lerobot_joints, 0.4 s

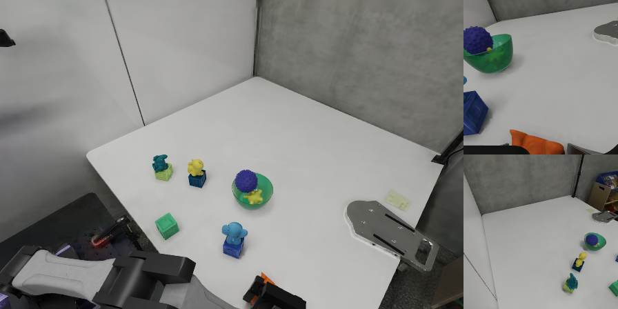R joints -57 164 113 -18 -71 -56, 400 -349 25, 86 41 -30, 37 -91 -20, 71. Camera 168 -418 741, 52 50 -69, 70 -71 1
{"j1.pos": -57.3, "j2.pos": 163.9, "j3.pos": 112.7, "j4.pos": -18.0, "j5.pos": -71.2, "j6.pos": -56.0, "grip.pos": 95}

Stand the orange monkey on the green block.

{"j1.pos": -57.4, "j2.pos": 164.3, "j3.pos": 113.6, "j4.pos": -19.5, "j5.pos": -71.5, "j6.pos": -57.3, "grip.pos": 72}
